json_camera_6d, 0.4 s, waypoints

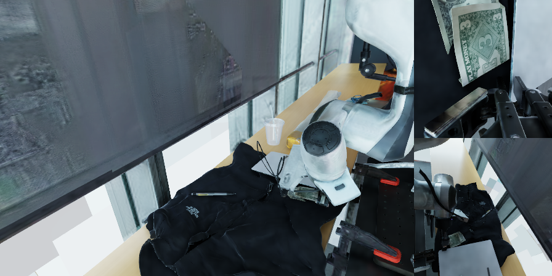R 376 165 709, 44 48 76, 42 -86 30, 16. Camera 511, -9 -91 -41
{"arm": {"position": [0.376, 0.165, 0.709], "rotation": [-0.793, -0.187, 0.580, 0.418, -0.859, 0.295], "gripper": 0.016}}

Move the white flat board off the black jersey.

{"arm": {"position": [0.385, 0.165, 0.722], "rotation": [-0.790, -0.186, 0.584, 0.421, -0.858, 0.296], "gripper": 0.016}}
